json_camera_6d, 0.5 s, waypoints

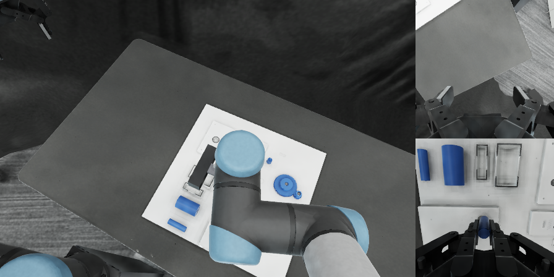R 50 146 699, 0 43 90, 44 -81 39, 15. L -344 -175 531, 0 44 90, -83 50 -25, 85. Camera 766, 0 -43 -90
{"right": {"position": [0.050, 0.146, 0.699], "rotation": [-0.898, -0.398, 0.190, 0.441, -0.808, 0.391], "gripper": 0.015}, "left": {"position": [-0.344, -0.175, 0.531], "rotation": [0.559, 0.746, -0.360, -0.829, 0.501, -0.248], "gripper": 0.085}}

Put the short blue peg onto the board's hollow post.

{"right": {"position": [0.034, 0.016, 0.751], "rotation": [-0.898, -0.398, 0.189, 0.441, -0.810, 0.387], "gripper": 0.000}, "left": {"position": [-0.344, -0.175, 0.531], "rotation": [0.559, 0.747, -0.361, -0.829, 0.501, -0.248], "gripper": 0.085}}
